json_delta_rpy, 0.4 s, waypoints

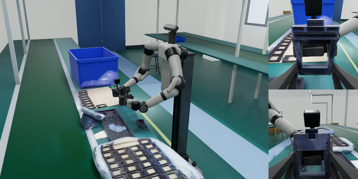R 409 36 184, -2 96 28, 100 3 -2, 51. L 408 54 158, 2 -100 0, -100 -2 0, 51. Camera 920 1697 842, -32 -88 -34, -94 34 0

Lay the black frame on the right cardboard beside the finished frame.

{"right": {"position": {"x": 0.3, "y": 1.0, "z": 0.0}, "rotation": {"roll": -0.6, "pitch": 0.0, "yaw": 0.6}, "grip": 0.12}, "left": {"position": {"x": 0.3, "y": 1.0, "z": -2.5}, "rotation": {"roll": 0.0, "pitch": 0.5, "yaw": 0.1}, "grip": 0.19}}
